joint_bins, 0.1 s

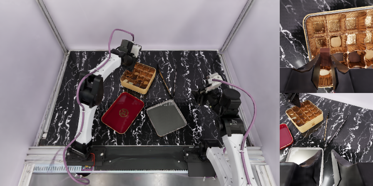R joints -1 32 37 -20 -25 -6, 248 -238 247, 88 41 -25, 43 -91 0, 22. L joints -23 131 113 -37 4 5, 510 83 89, 51 -29 -81, -50 -87 0, 19. Camera -186 22 938, 52 0 -86, 1 -100 0

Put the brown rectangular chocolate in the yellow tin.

128 128 128 128 128 128 64 128 130 131 127 128 127 37
